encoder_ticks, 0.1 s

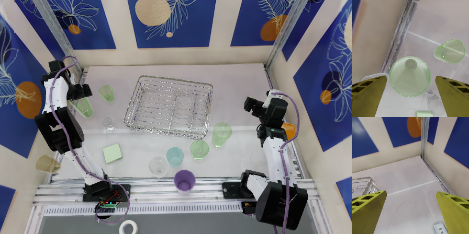R joints -15 54 35 -5 -3 8, 330 -384 203, 89 -18 -42, -26 -96 -14, 93. L joints 22 109 98 -56 0 1, 418 470 152, 35 14 -93, 37 -93 0, 92. Camera -191 -7 950, 52 0 -85, -2 -100 -1
1881,2665,2448,1988,2011,2140,93,2297,3290,3159,1410,2053,2063,92

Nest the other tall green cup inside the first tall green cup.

1747,2633,2517,1855,1875,1968,93,2263,3243,3223,1304,2076,2081,93
